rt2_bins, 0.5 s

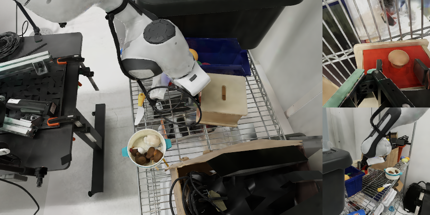R 793 -71 71, 40 1 -92, 19 98 10, 53. Camera 640 -427 713, 2 45 -89, 100 -7 -1

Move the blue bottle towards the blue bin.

0 90 133 140 132 130 134 0
